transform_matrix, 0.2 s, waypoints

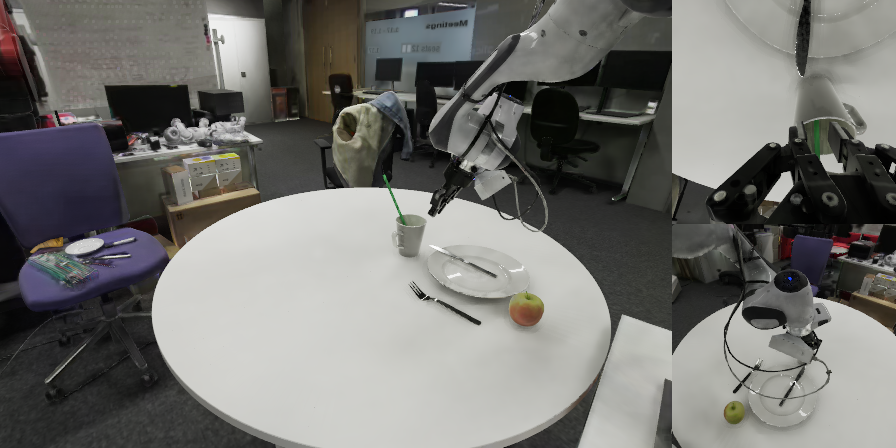R 613 -289 151, 43 -2 -90, 1 100 -1, 29. Camera 174 563 555, 63 -65 -43, -72 -69 -2
matrix: -0.904 0.015 0.428 0.613 0.007 1.000 -0.018 -0.289 -0.428 -0.013 -0.903 0.151; gripper: 0.029

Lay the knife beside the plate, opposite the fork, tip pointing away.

matrix: -0.970 0.022 0.243 0.568 0.022 1.000 -0.005 -0.288 -0.243 0.001 -0.970 0.127; gripper: 0.028
